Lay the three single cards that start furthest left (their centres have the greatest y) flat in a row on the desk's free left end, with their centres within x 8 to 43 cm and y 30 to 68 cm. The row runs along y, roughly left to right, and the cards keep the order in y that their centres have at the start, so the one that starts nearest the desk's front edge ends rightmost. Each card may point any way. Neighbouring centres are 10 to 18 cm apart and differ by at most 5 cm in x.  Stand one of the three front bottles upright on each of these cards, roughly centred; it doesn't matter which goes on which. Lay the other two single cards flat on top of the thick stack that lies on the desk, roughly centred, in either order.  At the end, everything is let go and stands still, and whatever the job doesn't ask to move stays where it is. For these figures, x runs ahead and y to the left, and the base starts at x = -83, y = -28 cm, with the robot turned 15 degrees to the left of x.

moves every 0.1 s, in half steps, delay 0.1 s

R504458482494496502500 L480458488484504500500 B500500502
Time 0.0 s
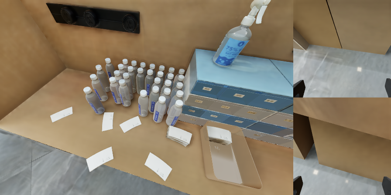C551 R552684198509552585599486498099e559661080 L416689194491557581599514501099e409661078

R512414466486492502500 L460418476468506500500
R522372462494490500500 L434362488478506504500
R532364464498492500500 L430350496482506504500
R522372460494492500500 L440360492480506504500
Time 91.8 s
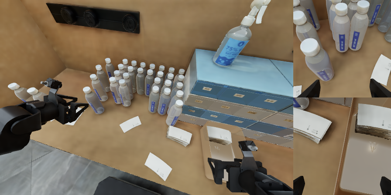C551 R570612265500582557600500500094e604604175 L437591311538557573589499454061e350584261

L589496483504516499500
L586498481502516499500
L585496486502516499500
L580494491504514501500
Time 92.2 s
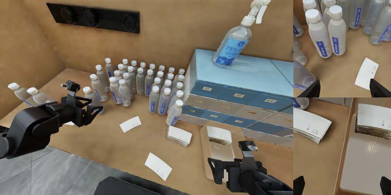C551 R570612265500582557600500500094e604604175 L453591309545556570585499447061e362585273

L578494498502514499500
L579496500502512499500
L575496503502510499500
L579496502502512501500
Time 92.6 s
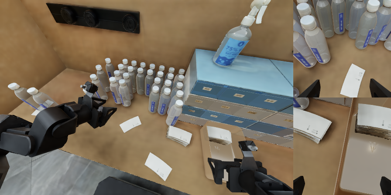C551 R570612265500582557600500500094e604604175 L468591308550555567580499440061e375586282

L576496505502510499500
L576496505502510499500
L577496502502508499500e566478532
L576494505504506501500e568474530
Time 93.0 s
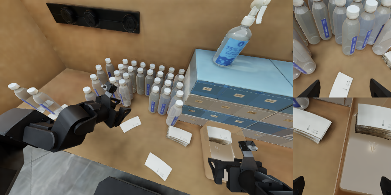C551 R570612265500582557600500500094e604604175 L482591309554554564577498436061e387586289

L577494500503508503500
L577498502500508500500
L577496502502506499500
L576494505
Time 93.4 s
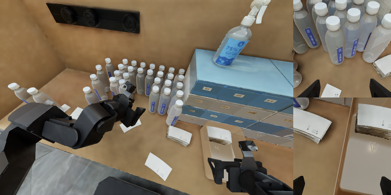C551 R570612265500582557600500500094e604604175 L496591310557555561574498433061e400584293

L577494502504506501500
L577494502504506501500
L574496505502504499500
L577494502504506499500
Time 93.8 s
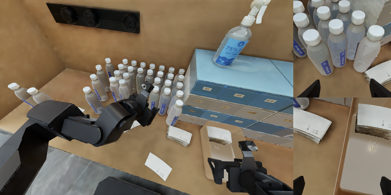C551 R570612265500582557600500500094e604604175 L510591310559554560572499431061e413584295

L571494502502506499500
L560496501
L548494502502504501500
L531496498
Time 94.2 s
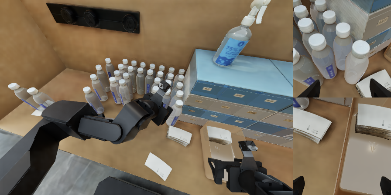C551 R570612265500582557600500500094e604604175 L521590311561553559570499428061e422584296

L525496500
L528496497500504500500
L533496493
L528494495
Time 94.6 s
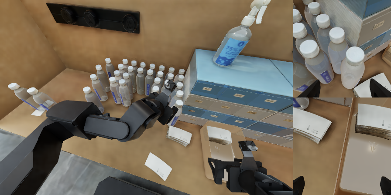C551 R570612265500582557600500500094e604604175 L525591312561554558569499428061e426584296

L522496496502504501500
L521494494
L521494494
L525492493
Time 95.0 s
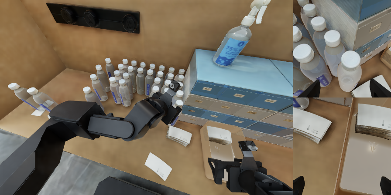C551 R570612265500582557600500500094e604604175 L528591312561554558569499427061e428584296

L519492493
L511494493
L507494494
L507494494
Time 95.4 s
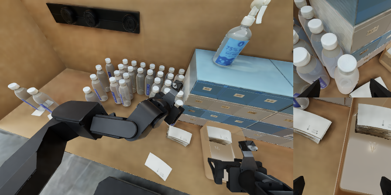C551 R570612265500582557600500500094e604604175 L529590312562554558569499427061e430583296

L507494494
L507494494
L507496494
L505500495
L503500497
hold
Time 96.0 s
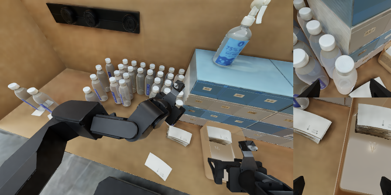C551 R570612265500582557600500500094e604604175 L530590311562553558568500427061e431583296

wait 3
L508516508
L517532516
L520548520
L520558520
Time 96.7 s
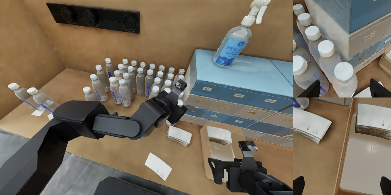C551 R570612265500582557600500500094e604604175 L533591314563551559567502426061e432584295

L520550522494500502500
L520536522
L517522524
L518518522
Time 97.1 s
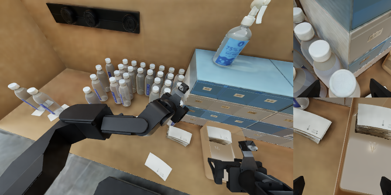C551 R570612265500582557600500500094e604604175 L538597318563552558566502425061e435587295

L510514514496498499484
L500510506496498499484
L496508501498498499492
L496510501
